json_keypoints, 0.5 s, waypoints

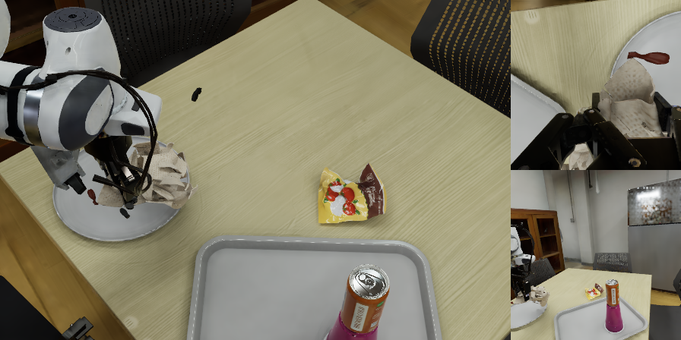R 403 179 165, 2 0 -100, 22 97 0, 51. Camera 53 -414 977, 49 42 -76, 65 -76 0
{"arm": {"points": [400.1, 179.0, 284.6, 394.5, 144.1, 164.6, 410.5, 213.3, 164.7]}}

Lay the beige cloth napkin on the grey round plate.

{"arm": {"points": [401.3, 273.5, 272.2, 397.5, 257.9, 152.3, 405.3, 288.4, 152.2]}}
